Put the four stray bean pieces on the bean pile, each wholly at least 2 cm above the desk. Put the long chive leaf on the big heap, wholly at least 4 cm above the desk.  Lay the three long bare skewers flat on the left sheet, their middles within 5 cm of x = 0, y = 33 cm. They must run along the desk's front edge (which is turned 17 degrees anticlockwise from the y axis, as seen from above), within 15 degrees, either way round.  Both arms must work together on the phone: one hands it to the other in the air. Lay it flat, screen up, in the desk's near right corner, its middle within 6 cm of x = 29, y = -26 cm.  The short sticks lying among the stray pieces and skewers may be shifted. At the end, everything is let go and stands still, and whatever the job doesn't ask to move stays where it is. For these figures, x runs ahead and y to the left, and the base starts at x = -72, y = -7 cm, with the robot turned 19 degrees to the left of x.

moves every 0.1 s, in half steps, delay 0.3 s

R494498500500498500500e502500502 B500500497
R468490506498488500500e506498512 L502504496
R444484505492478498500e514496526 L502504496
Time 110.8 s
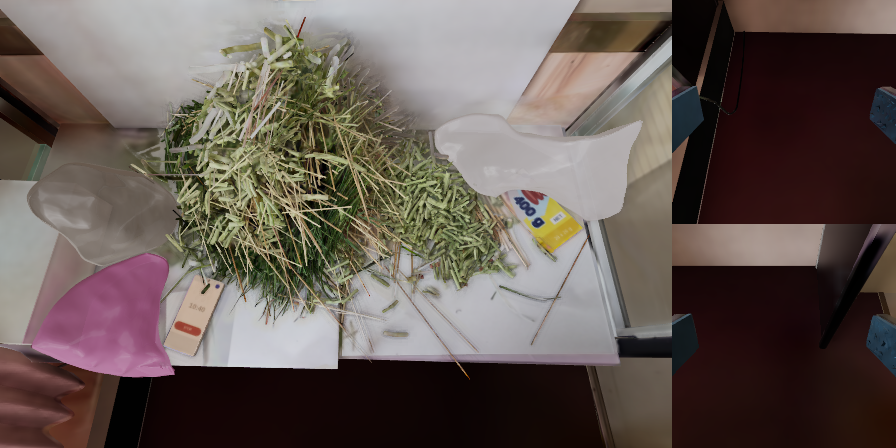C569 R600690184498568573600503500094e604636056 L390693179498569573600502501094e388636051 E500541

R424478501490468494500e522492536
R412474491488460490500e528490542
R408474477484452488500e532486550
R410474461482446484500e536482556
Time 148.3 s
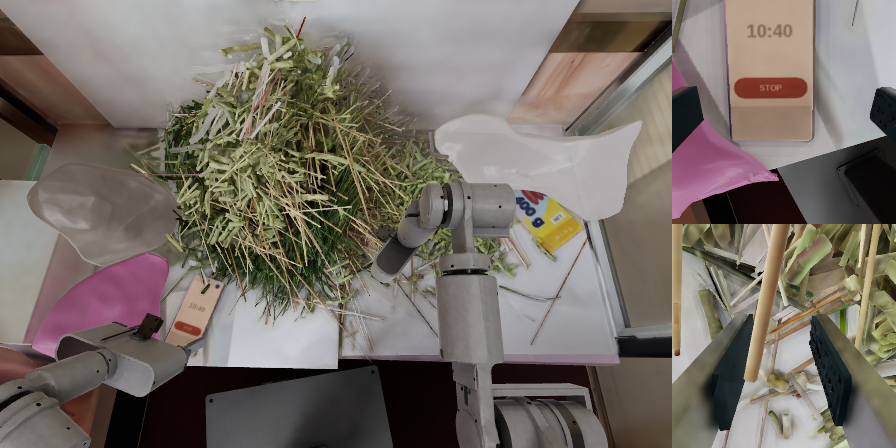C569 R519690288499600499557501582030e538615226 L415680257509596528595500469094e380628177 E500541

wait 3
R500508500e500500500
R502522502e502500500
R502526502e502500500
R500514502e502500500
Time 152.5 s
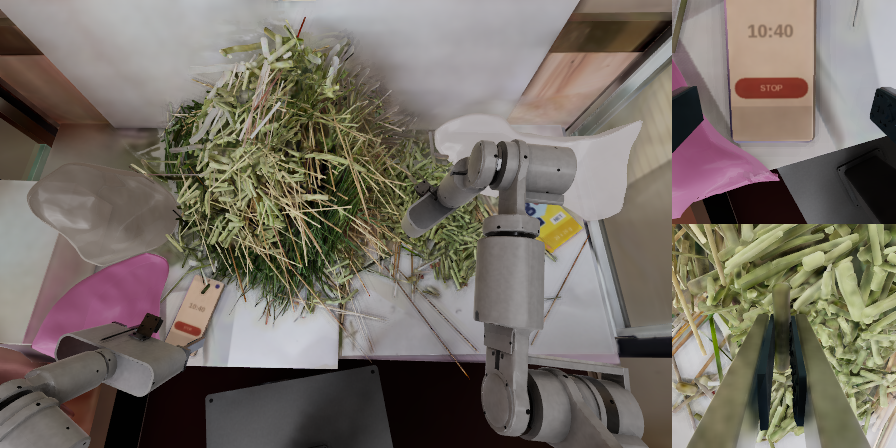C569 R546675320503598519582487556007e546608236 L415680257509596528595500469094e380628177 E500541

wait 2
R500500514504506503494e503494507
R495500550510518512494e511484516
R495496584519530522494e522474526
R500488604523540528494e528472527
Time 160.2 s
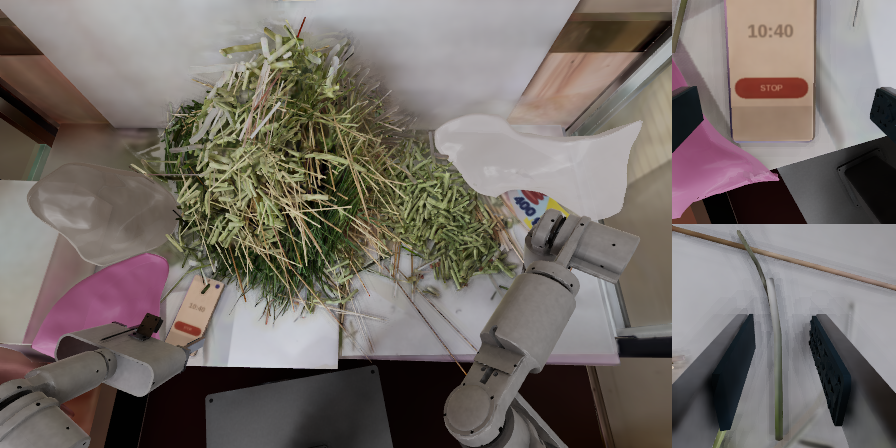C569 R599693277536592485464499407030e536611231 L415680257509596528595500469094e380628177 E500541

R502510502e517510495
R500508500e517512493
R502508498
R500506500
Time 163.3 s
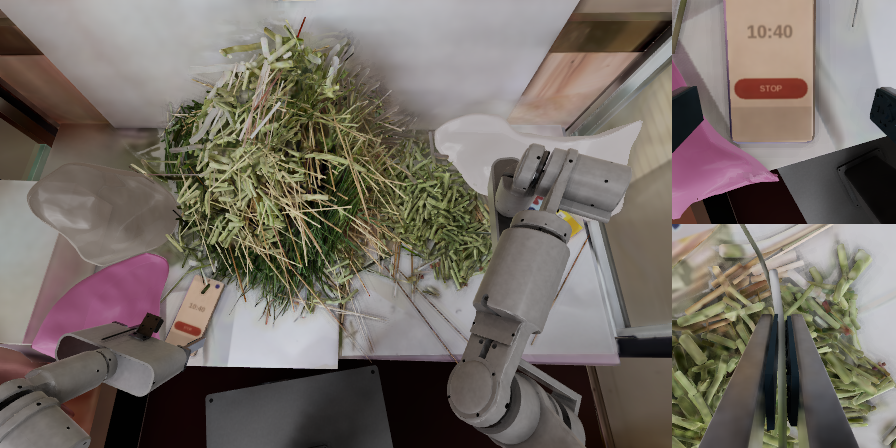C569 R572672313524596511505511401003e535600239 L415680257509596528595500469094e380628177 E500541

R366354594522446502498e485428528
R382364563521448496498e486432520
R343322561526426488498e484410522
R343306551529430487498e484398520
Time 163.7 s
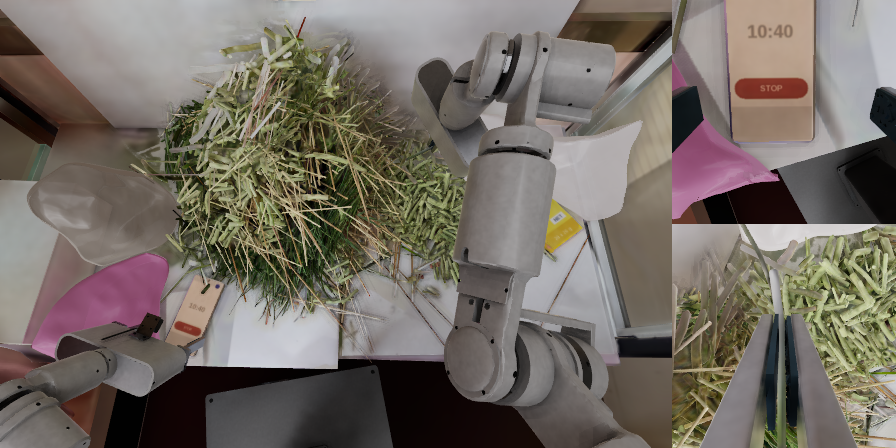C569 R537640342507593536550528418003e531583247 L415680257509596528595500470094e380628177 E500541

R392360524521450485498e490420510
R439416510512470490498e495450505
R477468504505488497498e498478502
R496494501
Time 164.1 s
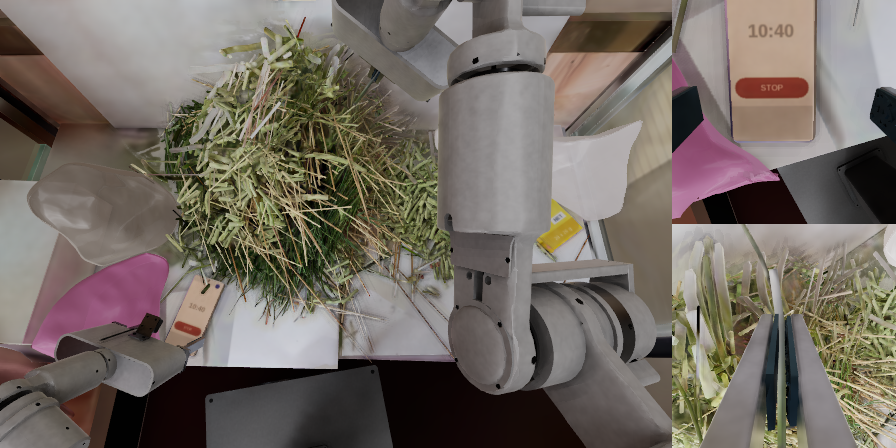C569 R509607352493585551583534455003e528568251 L415680257509596528595500470094e380628177 E500541

hold
hold
hold
R493498505502496498498e502496500
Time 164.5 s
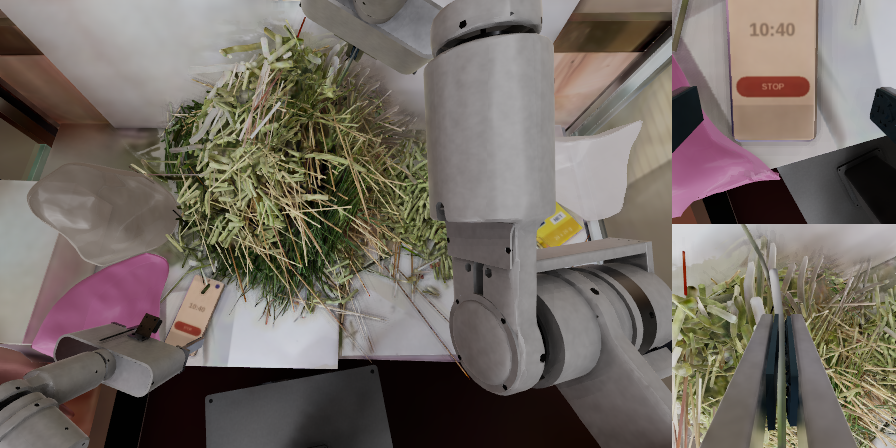C569 R503601353491584554588532464003e527563251 L415680257509596528595500470094e380628177 E500541

R470494519510480492498e506498503
R445488533521462485498e509500504
R426486540528450481498e514506502
R418494538531444477498e517504505
R421500535531446477498e519504505
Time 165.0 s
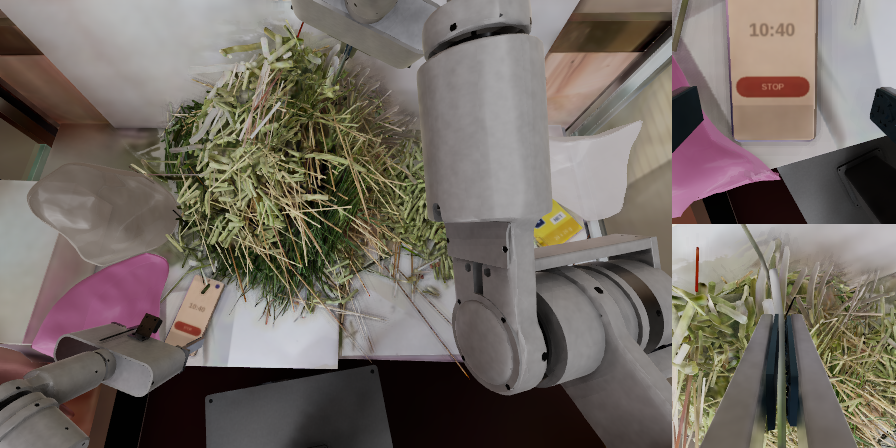C569 R499600356489581557592530476003e528563251 L415680257509596528595500470094e380628177 E500541

R434508531529452477498e519504505
R449510523526460478498e519504505
R467510516521470485498e518506503
R482508511512484492498e510502502
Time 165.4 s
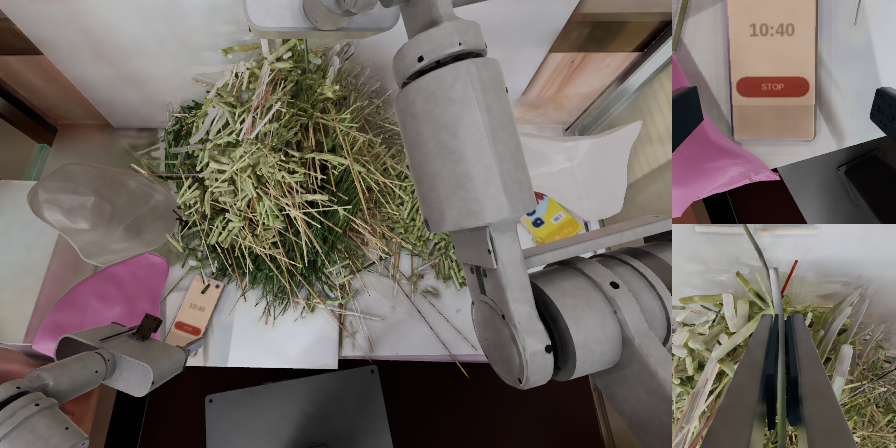C569 R482599364476570567597513520003e531564252 L415680257509596528595500470094e380628177 E500541

R495502505505496497498e502496500
hold
hold
hold
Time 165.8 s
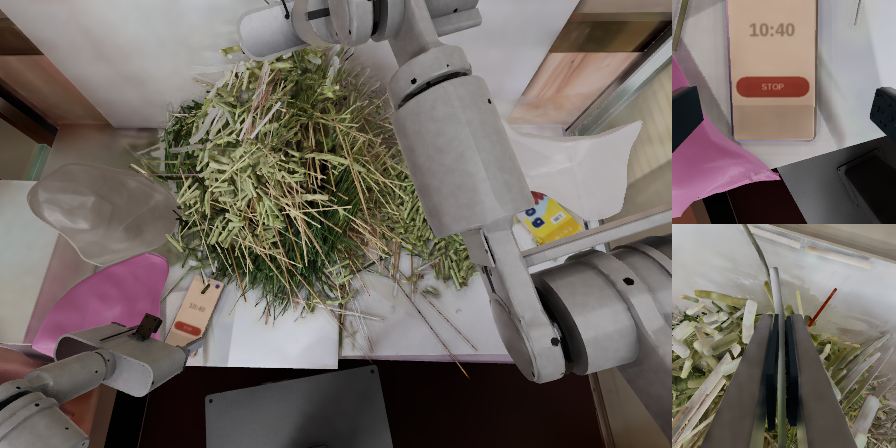C569 R476601367470565570592501538003e534565253 L415680257509596528595500470094e380628177 E500541

hold
R500508500
R500516500
R500518500
R500516500
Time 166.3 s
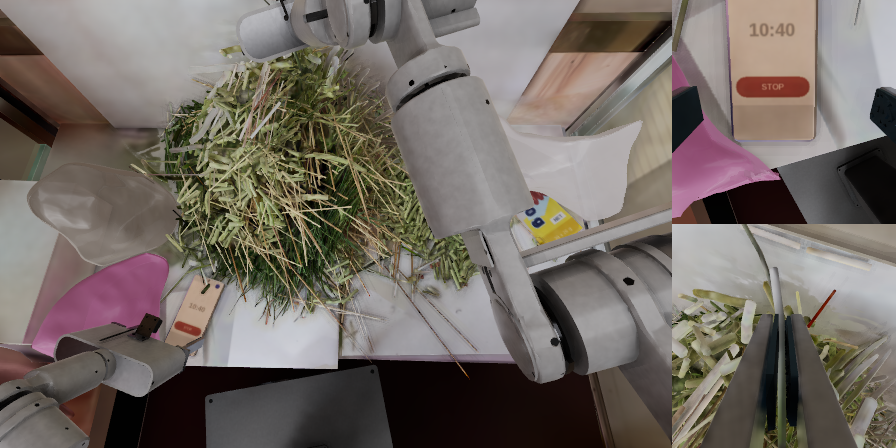C569 R476601367471564571592500539003e534565253 L415680257509596528595500470094e380628177 E500541

R500514500
R500512500
R500512500
R500508500
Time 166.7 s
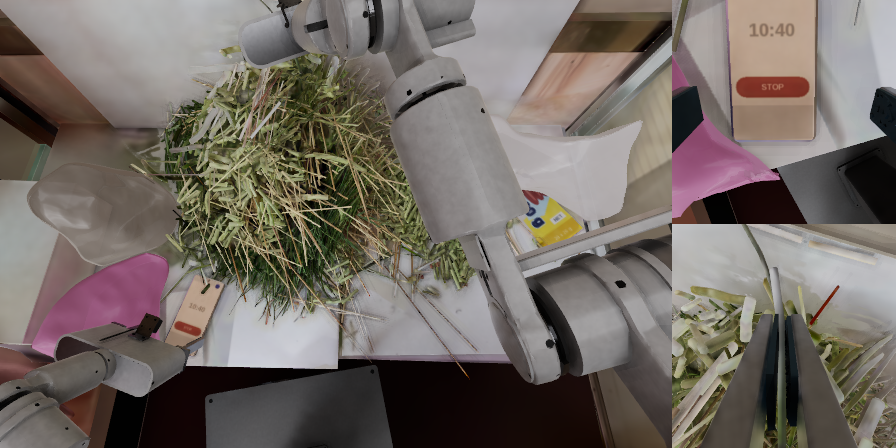C569 R476603367470564571592500539003e534567253 L415680257509596528595500470094e380628177 E500541

R500504498498500500520
R500502498498500500520
R500500500500500500512
hold
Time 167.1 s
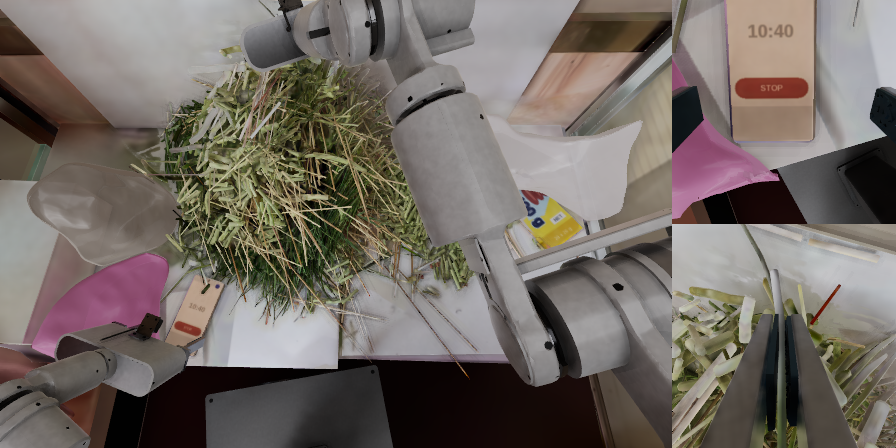C569 R476605368470564571592501539006e535567252 L415680257509596528595500469094e380628177 E500541

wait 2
R500488500
R500476500
R500482500
R500486500500500500509
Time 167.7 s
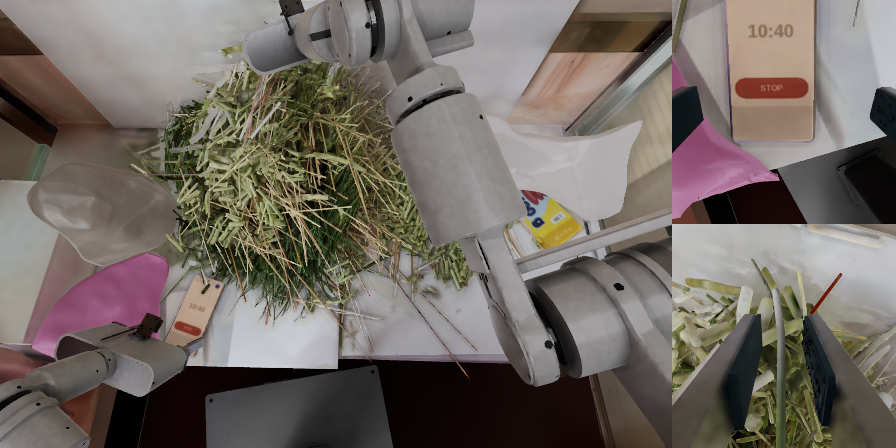C569 R476606367470565570592501538022e535567252 L415680257509596528595500469094e380628177 E500541

R500484500500500500509
R500488500
hold
hold
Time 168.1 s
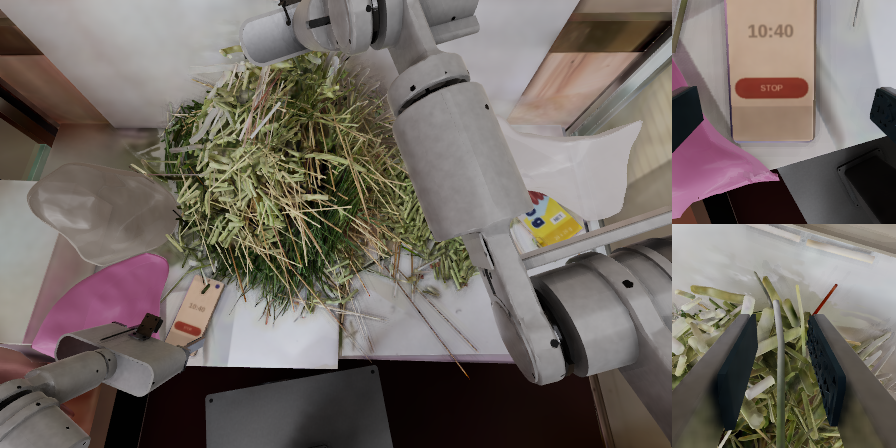C569 R476602367470565570592500539029e534565253 L415680257509596528595500469094e380628177 E500541

hold
R533498508495502503500e517508505
R610494519487510514500e558522514
R672486524486518520500e590536518
R653488518489516514500e579532512
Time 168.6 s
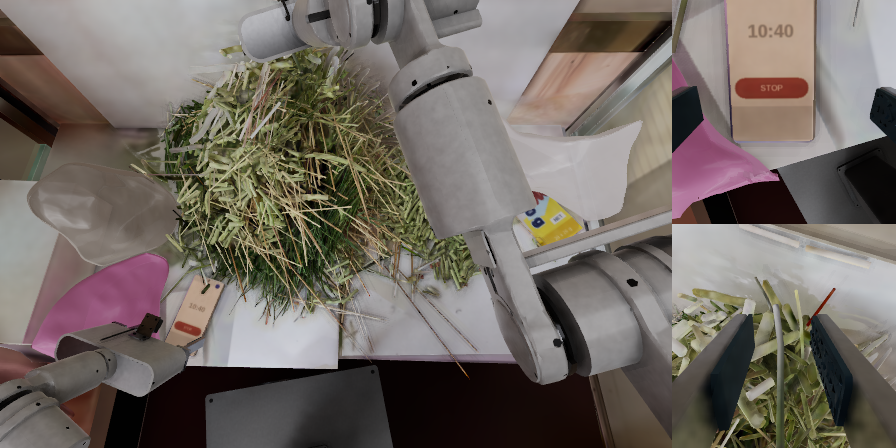C569 R477601367470565570592501538030e536565253 L415680257509596528595500470094e380628177 E500541

R572496507495506507500e536512504
R514500500
hold
hold
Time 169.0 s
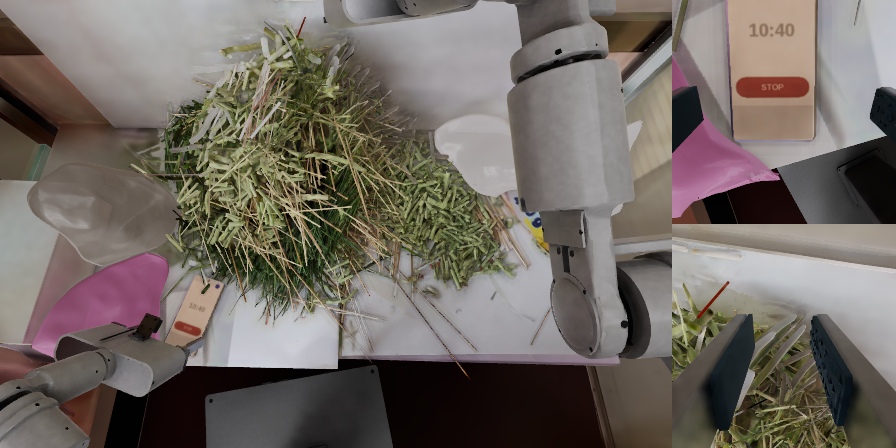C569 R505599371470567568595513528030e548570256 L415680257509596528595500469094e380628177 E500541

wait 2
R511514498498502502500e504508499
R541556489489510504500e521528496
R580612473476516508500e540556491
R620660454468524511500e562580481
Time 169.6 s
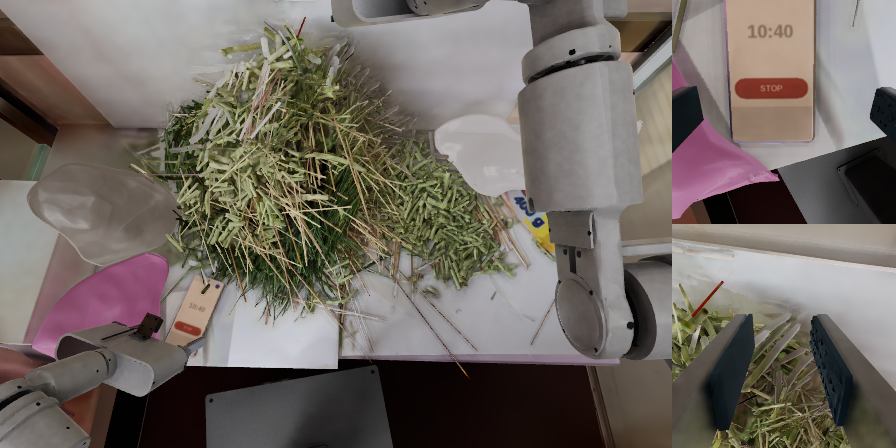C569 R506599371470567568595514528030e550571255 L415680257509596528595500469094e380628177 E500541

R653692430461532513500e581598466
R677710398455536510500e596606450
R695710366452538508500e607604434
R702698339453538504500e614596417
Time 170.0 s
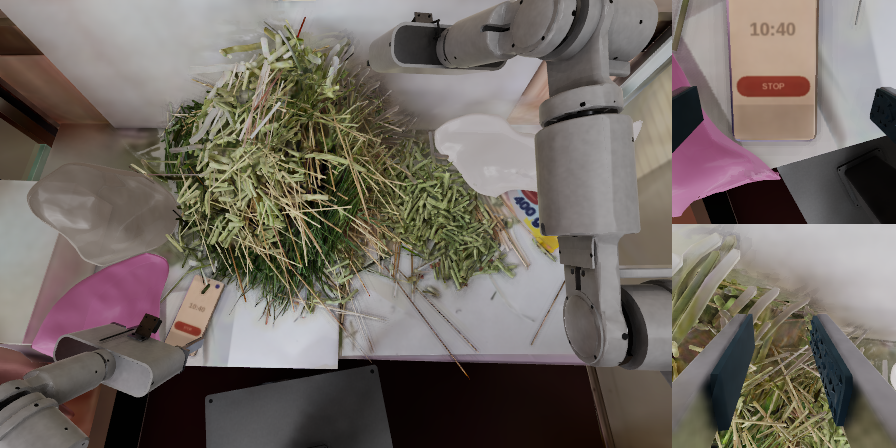C569 R528630361474579556596527508030e562586251 L415680257509596528595500470094e380628177 E500541

R702676317453540500500e617584403
R692646303456538494500e614566395
R678612302459532491500e608544395
R656580312463526489500e599524402
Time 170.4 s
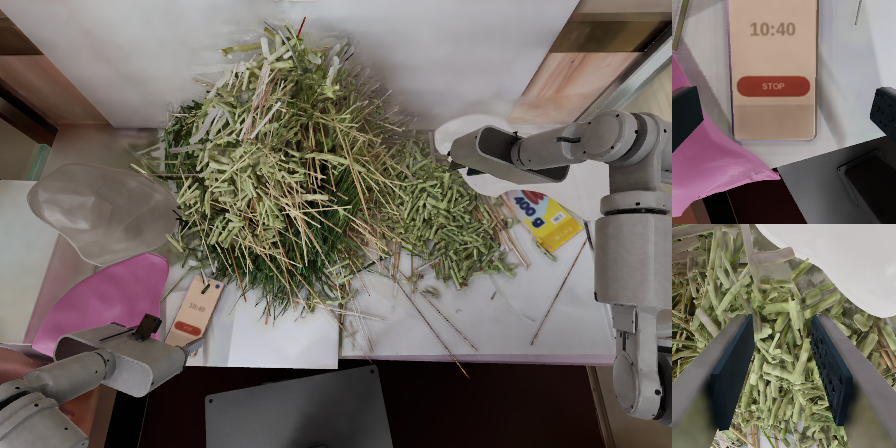C569 R564666334482592536593528475030e581604238 L415680257509596528595500470094e380628177 E500541

R630552330468522486500e585510414
R602530358474516487500e568500429
R573516395481512491500e550494448
R543506440489506494500e529494471
